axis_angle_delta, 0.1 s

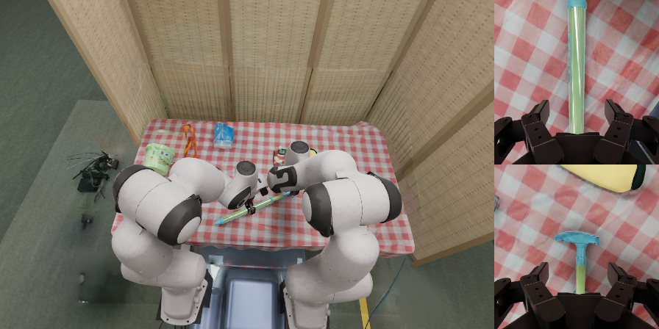R 445 -165 88, 0 0 -100, -87 -49 0, 72. L 336 22 89, 0 -1 -100, -87 -49 1, 68. Camera -136 -10 1214, 52 4 -85, 8 -100 1

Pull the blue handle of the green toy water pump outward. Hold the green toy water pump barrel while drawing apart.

right position: -0.4 0.1 -1.1; rotation: -0.58 -0.70 -0.42 0.1; gripper: 6.2
left position: 0.0 0.2 -1.1; gripper: 6.8
